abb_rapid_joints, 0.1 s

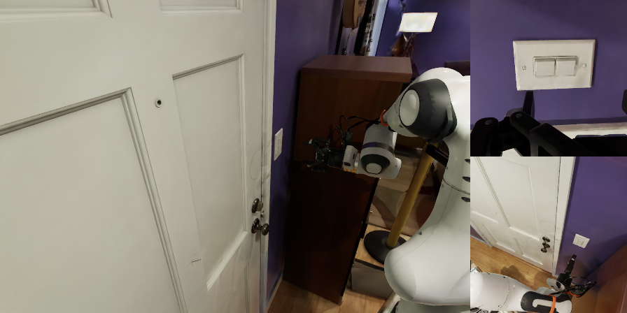R joints -39 10 -7 -135 109 105 125, 564 -256 93, 93 35 -4, -4 -1 -100, 88. Camera 24 517 609, 68 -53 -50, -63 -78 -4
MoveAbsJ [-38.8,9.6,-7.0,-134.6,108.9,104.6,125.3], vmax, fine, tool0;
g_MoveTo 87.6;

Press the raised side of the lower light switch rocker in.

MoveAbsJ [-39.5,7.4,-7.4,-137.4,109.0,102.1,124.7], vmax, fine, tool0;
